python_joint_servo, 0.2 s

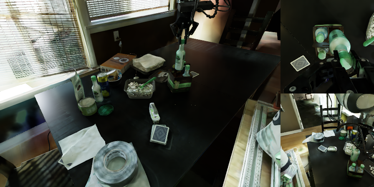R joints -6 1 -18 -126 -1 126 25, 484 -214 307, -3 0 -100, 73 68 -2, 25. Camera 186 498 531, 52 -62 -59, -78 -62 -4
arm.servo_j([-0.097, 0.018, -0.317, -2.192, -0.013, 2.193, 0.444])
arm.gripper.move(0.025)

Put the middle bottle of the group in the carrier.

arm.servo_j([-0.109, 0.033, -0.325, -2.215, 0.012, 2.252, 0.391])
arm.gripper.move(0.000)
